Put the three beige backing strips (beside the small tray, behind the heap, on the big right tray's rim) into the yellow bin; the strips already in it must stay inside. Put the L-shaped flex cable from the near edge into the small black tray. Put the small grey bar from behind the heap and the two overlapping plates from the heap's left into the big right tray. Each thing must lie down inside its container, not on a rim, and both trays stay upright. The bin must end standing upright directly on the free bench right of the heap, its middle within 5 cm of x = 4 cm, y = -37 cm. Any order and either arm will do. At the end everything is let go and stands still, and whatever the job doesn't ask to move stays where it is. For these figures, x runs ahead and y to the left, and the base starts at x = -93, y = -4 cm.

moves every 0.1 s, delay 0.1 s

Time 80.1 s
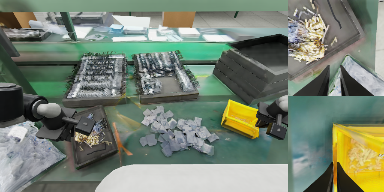C546 R619628332492600504413491549004e619525267 L440609307501600500484500401014e421505238

R500502499500500500526
R500502499499500500521
hold
hold
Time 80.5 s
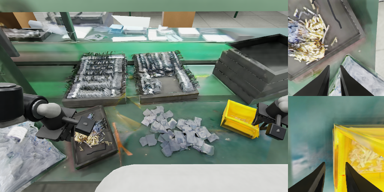C546 R619629332492600504413491548029e619525268 L440609307501600500484500401014e421505238

hold
hold
R498487500
R496474499
R480460499500504500500
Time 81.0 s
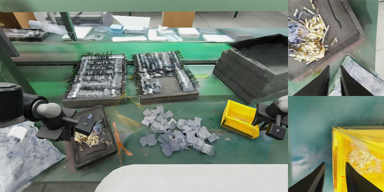C546 R617627332492600503413491549030e619524267 L440609307501600500484500401014e421505238

R468451498501509498500
R452461496500512498500
R445471496500513498500
R440484493499513499500
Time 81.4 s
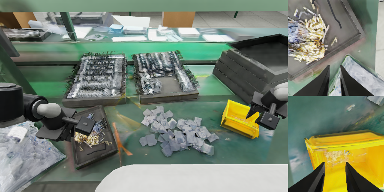C546 R602613331493600503420492559030e618515260 L440609307501600500484500401014e421505238

R437490492499514499500
R437496493499514499500
R435500493499513499500
R432505493499513499534
